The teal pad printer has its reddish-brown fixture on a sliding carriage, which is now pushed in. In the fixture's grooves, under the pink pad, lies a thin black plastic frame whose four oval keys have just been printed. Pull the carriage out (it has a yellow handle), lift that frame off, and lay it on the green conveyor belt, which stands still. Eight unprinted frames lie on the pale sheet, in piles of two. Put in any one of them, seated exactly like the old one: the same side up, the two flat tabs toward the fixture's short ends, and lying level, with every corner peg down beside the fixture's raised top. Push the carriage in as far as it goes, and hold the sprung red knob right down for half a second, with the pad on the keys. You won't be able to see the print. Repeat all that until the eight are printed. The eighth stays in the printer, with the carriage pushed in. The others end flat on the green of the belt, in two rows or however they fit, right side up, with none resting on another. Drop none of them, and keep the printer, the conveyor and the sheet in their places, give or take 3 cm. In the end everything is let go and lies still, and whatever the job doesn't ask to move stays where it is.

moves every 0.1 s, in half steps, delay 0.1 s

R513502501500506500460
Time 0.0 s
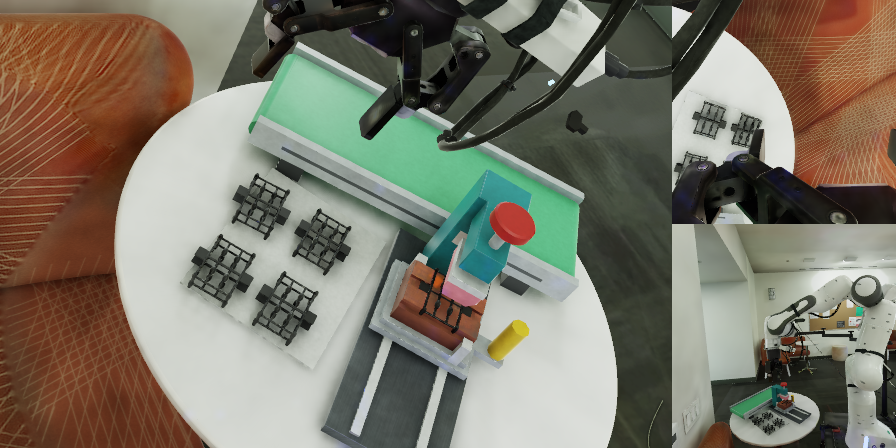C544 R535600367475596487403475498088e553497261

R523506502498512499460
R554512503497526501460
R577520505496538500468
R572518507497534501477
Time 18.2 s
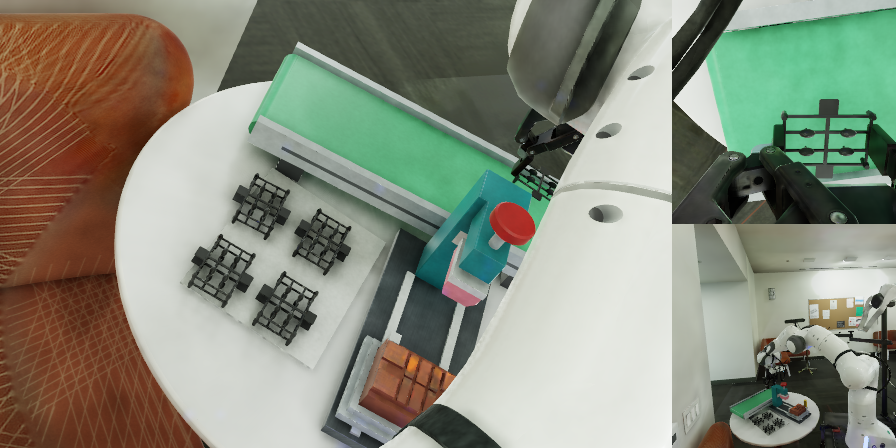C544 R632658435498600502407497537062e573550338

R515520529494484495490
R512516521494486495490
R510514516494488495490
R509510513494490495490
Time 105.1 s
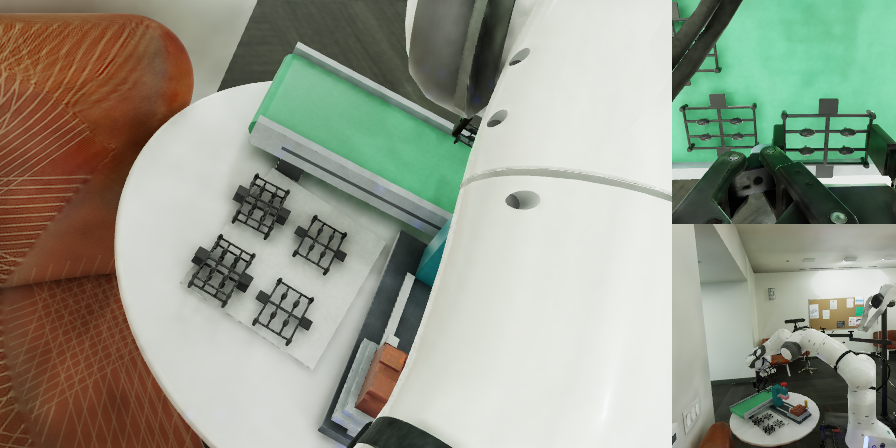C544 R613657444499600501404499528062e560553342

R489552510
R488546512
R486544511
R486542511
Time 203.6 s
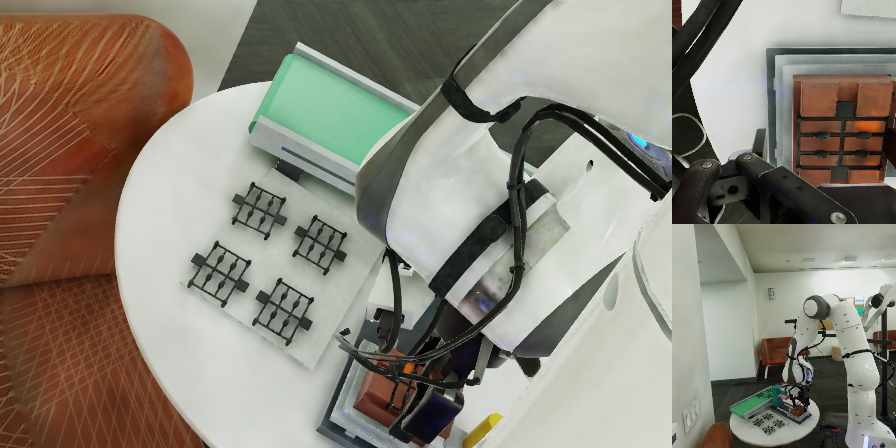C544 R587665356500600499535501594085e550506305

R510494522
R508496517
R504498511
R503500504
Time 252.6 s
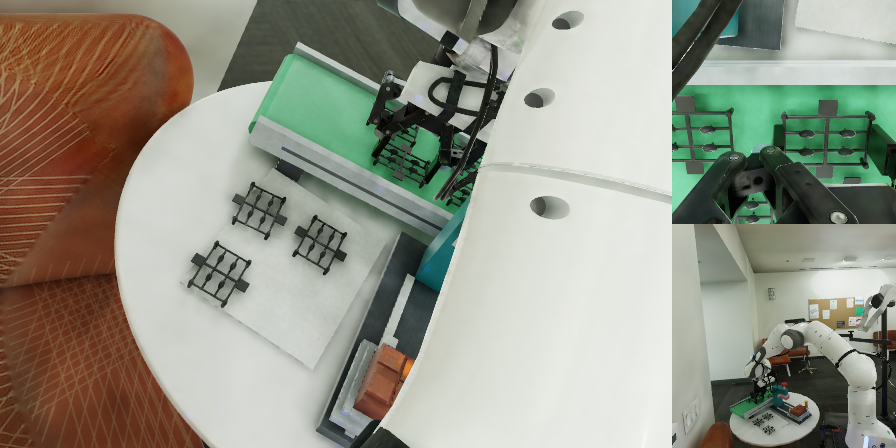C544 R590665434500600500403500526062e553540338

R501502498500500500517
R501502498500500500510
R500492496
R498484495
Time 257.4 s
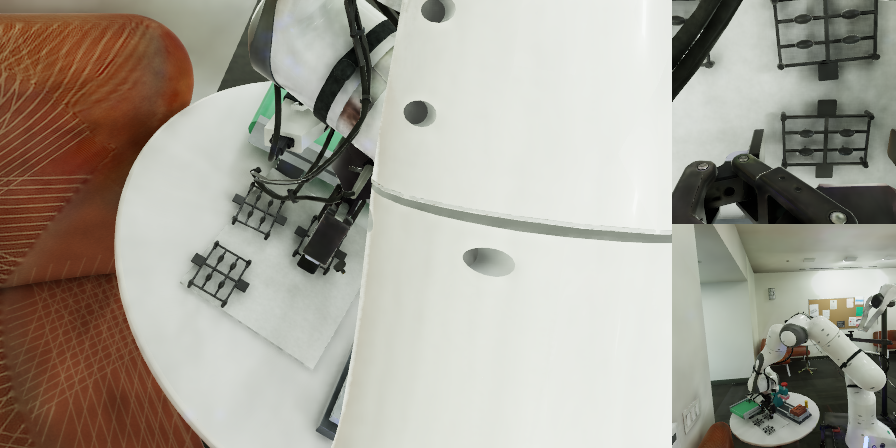C544 R569677406500600500537500593088e531530331

R501500498500496500460
R501500498500498500460
R501500498500498500460
R501500498500500500460
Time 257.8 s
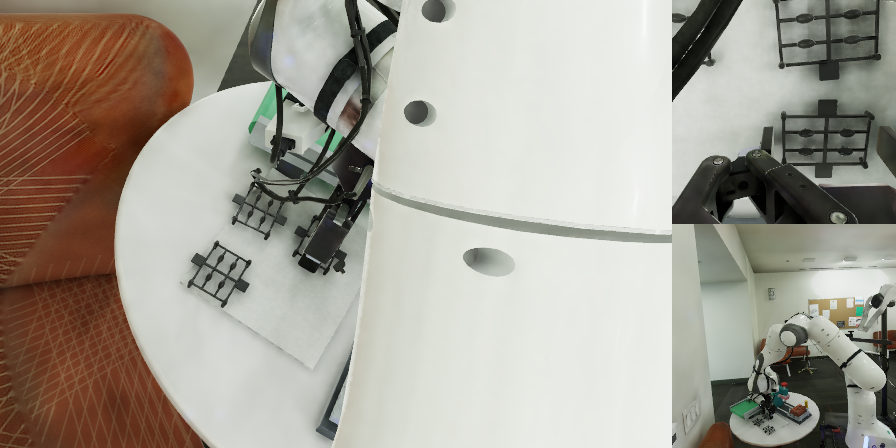C544 R569677406500600500535500594072e531530331

R500500500500500500460
R500500500500500500460
R500500500500500500460
R500500500500500500460
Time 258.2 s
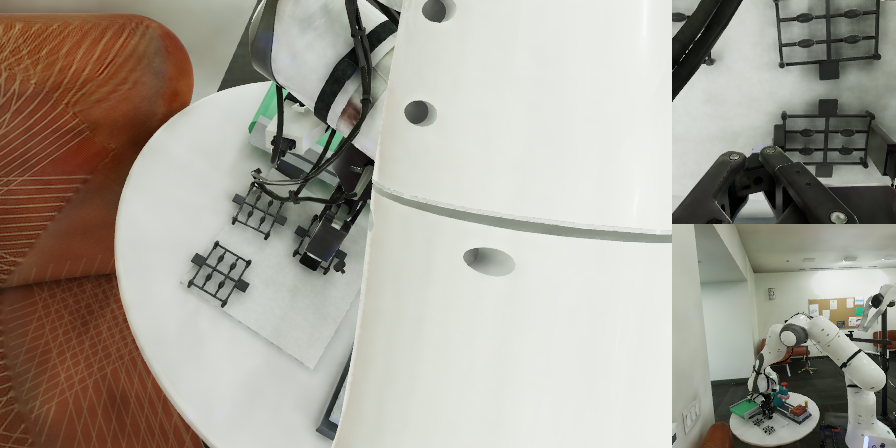C544 R569677406500600500535500594062e531530331

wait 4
R499490497
R499482497
R498460490
R499440484
R494414451
R488394413
R482398388
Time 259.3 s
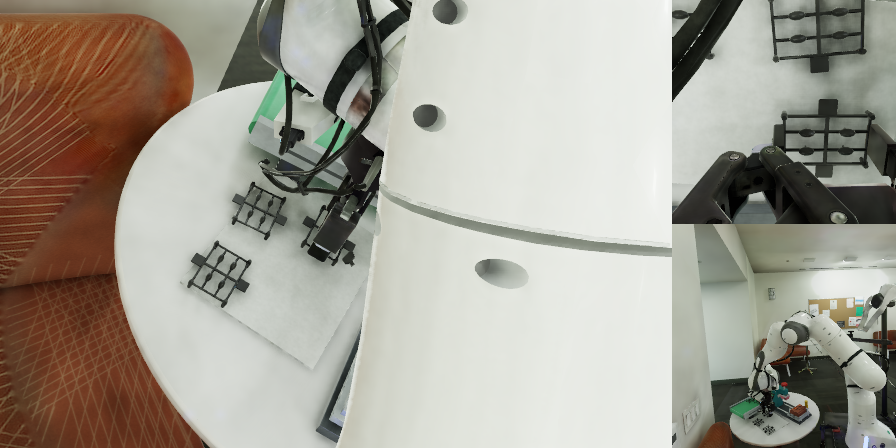C544 R570671406500600502535498594062e531527328

R478408377
R479420375
R483442399
R493450402
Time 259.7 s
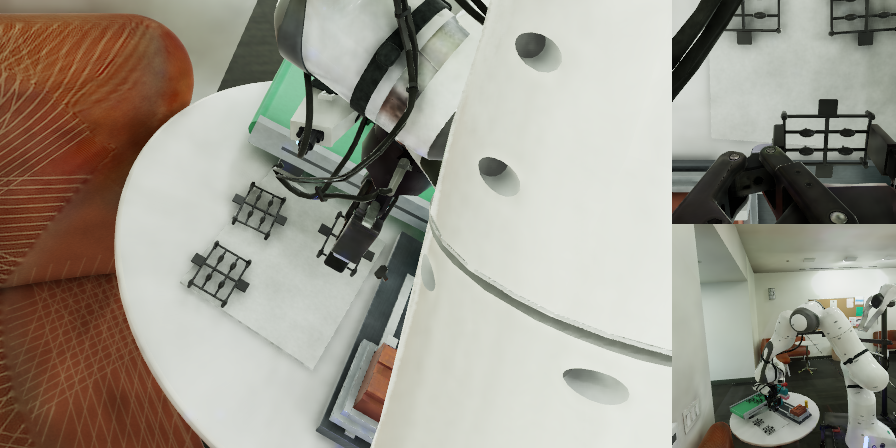C544 R569660393500600500534500594062e532515317

R503456400
R512456393
R506462412
R509470414
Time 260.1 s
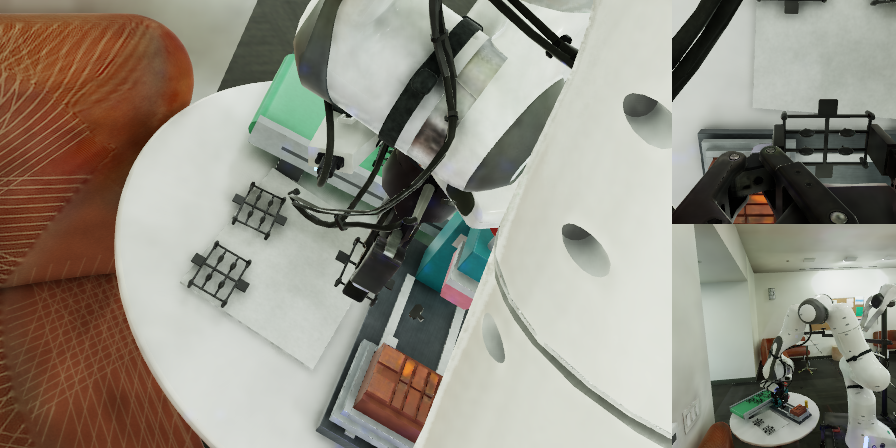C544 R573655381501600499534500594062e536508308

R517476413
R527480404
R517484422
R519498432502502505490
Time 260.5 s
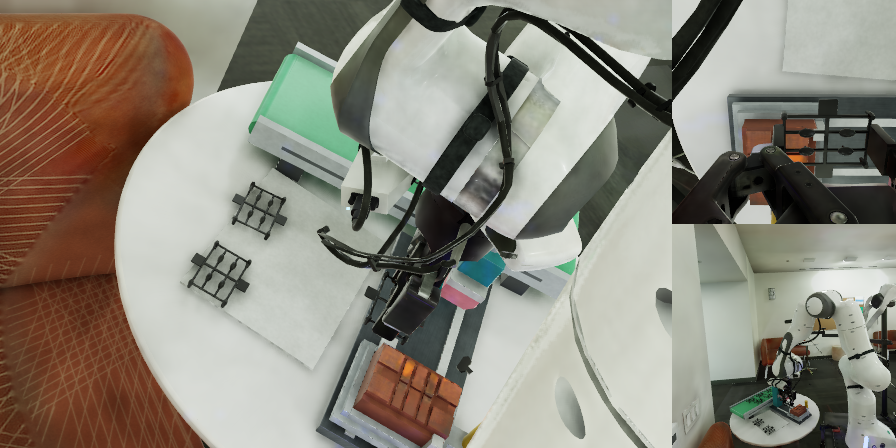C544 R579653370502600499534500594062e541504300

R522508444502502505490
R531516448
R529516456
R524522467
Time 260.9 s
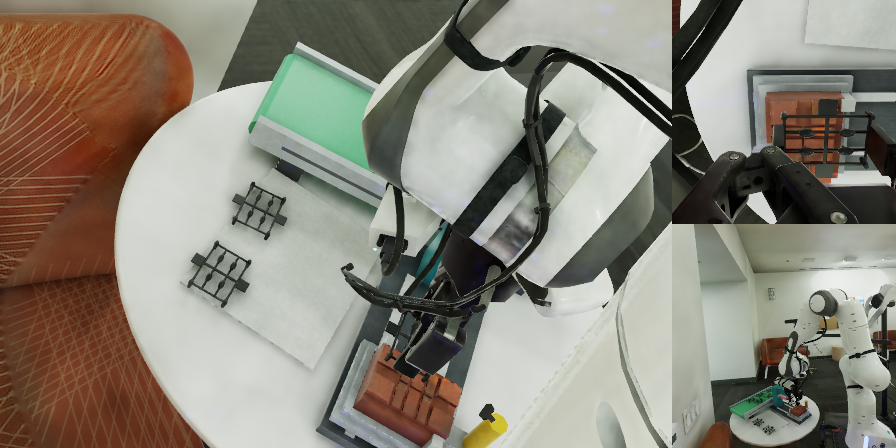C544 R584654363501600499535500594062e545502297

R516526476
R511530481
R510532483
R509528485
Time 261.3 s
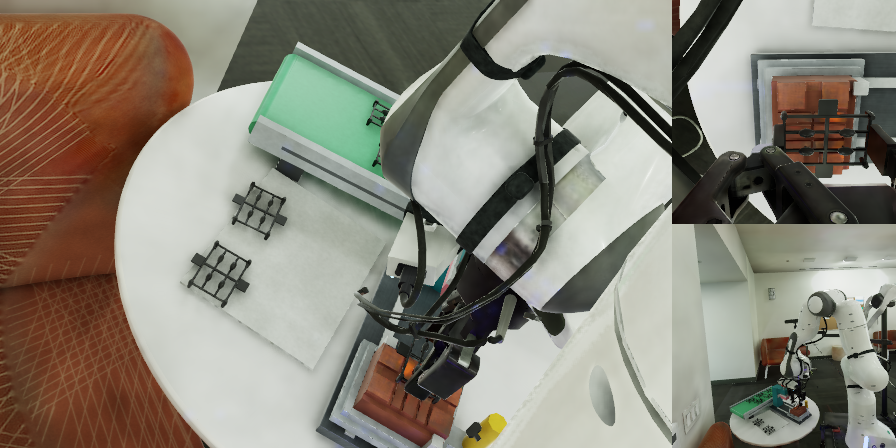C544 R587657360499600501535500594062e546503299

R508522488
R506520492
R503520495
R502522496
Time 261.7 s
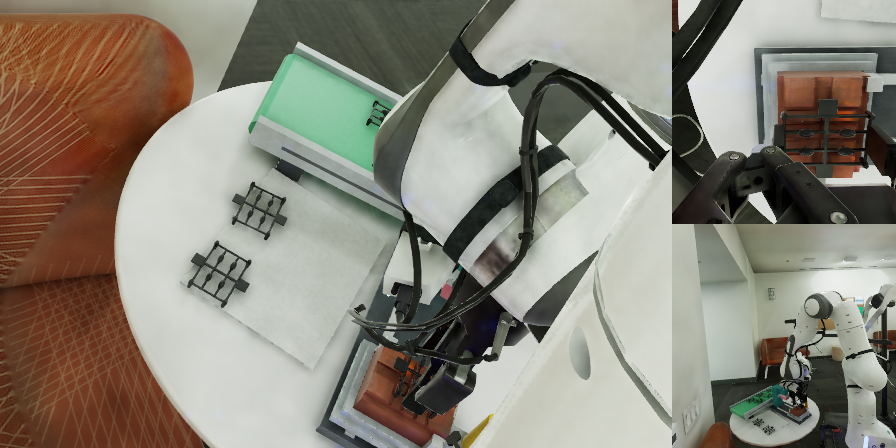C544 R588660358499600500535500594062e545505302

R503516499
R503512499
R504506500
R503504499
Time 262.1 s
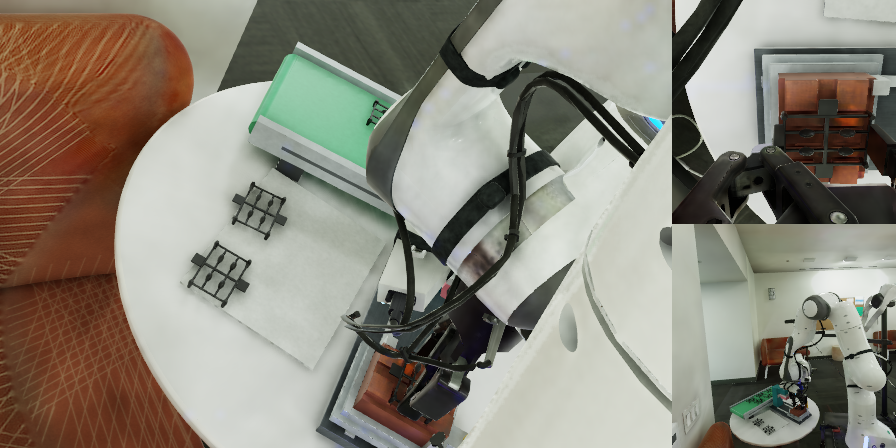C544 R588662358499600500535500594062e545506305

hold
hold
hold
R502504501
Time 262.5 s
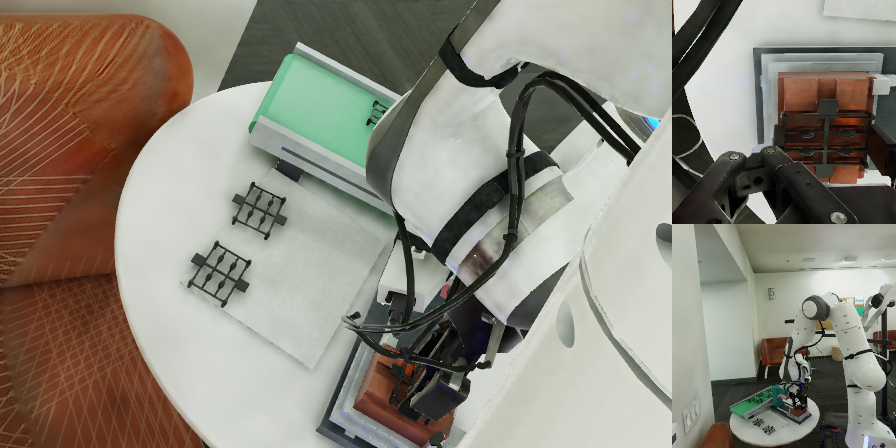C544 R588662358500600500535500594062e545506305

R501508503
R501510503
R501512503
R502510501
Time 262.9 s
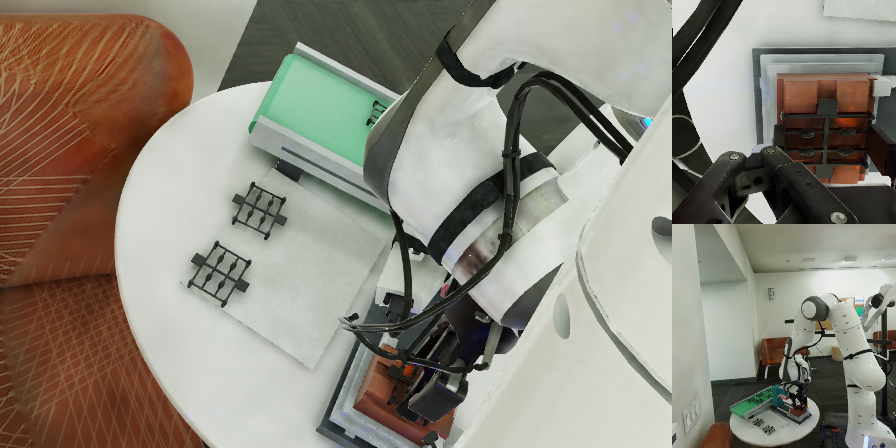C544 R588663358499600500535500594062e545506306

R502506501
hold
hold
hold
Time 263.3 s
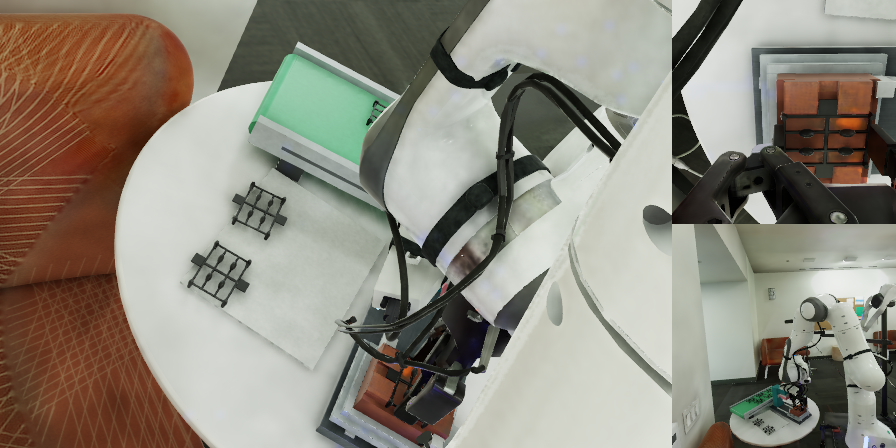C544 R588664358500600500535500594062e545507307

hold
R500500500500500500523
R498500499500500500523
R498500499500500500523
R498500499500500500516
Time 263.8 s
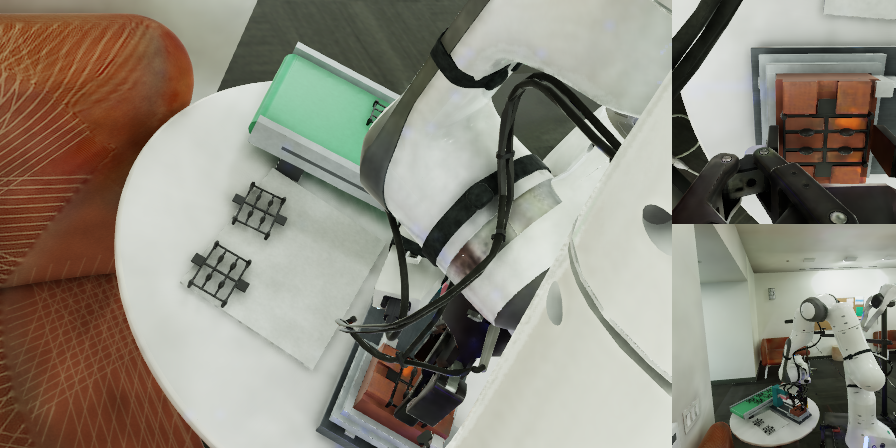C544 R588664359500600500535500594073e545507307

R498490495500500500507
R497480492
R497464492504500502500
R493450490505500504500
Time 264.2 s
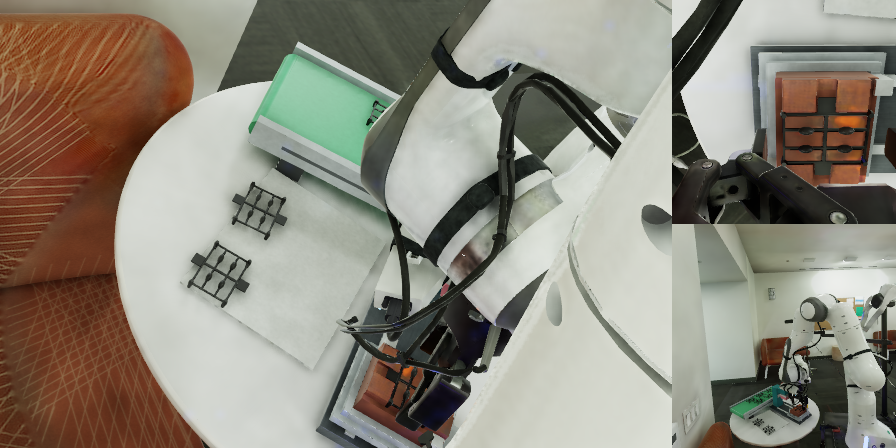C544 R589664359500600500534500594085e545507307

R492436479510502511460
R490428464512502517460
R500442443516502523460
R508458426518502528460
